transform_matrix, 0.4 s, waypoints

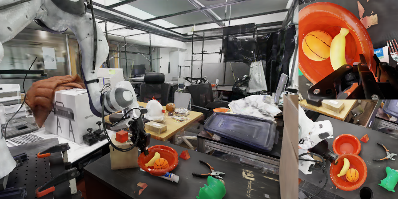R 520 -18 130, 9 -37 -92, -16 91 -38, 15. Camera 153 -585 525, 56 80 -21, 82 -58 -2
matrix: -0.984 -0.158 0.088 0.520 -0.179 0.911 -0.371 -0.018 -0.022 -0.381 -0.924 0.130; gripper: 0.015

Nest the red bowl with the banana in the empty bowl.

matrix: -0.991 -0.126 0.055 0.612 -0.137 0.902 -0.410 0.066 0.002 -0.413 -0.911 0.157; gripper: 0.000
